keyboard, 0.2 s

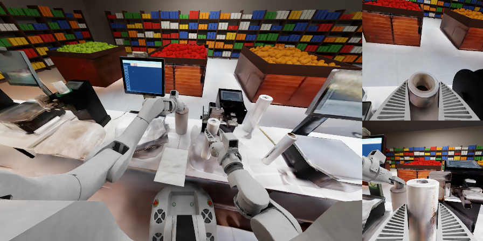R 173 437 412, -7 22 97, 100 0 7, 62. L 6 492 726, 28 55 79, 96 -13 -25, 63. Base. Camera 775, 0 66 75, 100 -1 0

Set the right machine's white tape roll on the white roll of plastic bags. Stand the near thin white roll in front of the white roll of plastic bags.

R> a27 w12 q3 x40 L> f3 z33
